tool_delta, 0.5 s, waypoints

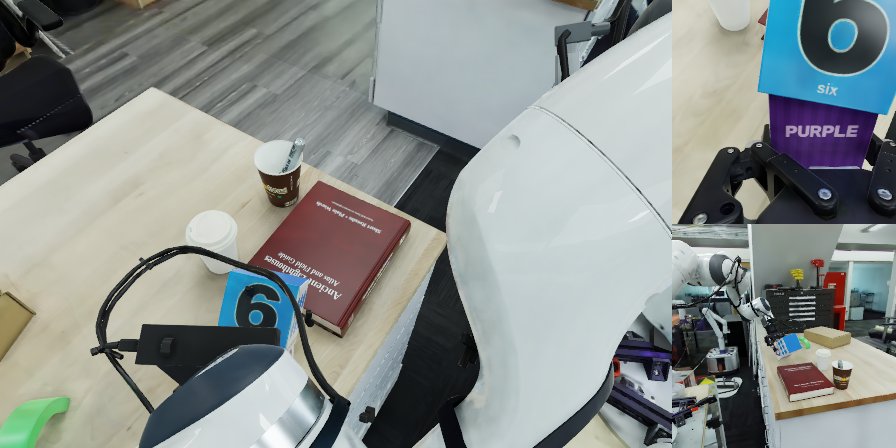R -104 576 188, 6 79 61, 100 -3 -5, 81. Camera 659, 0 80 60, 100 0 0

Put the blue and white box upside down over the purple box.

R438490492519541485499
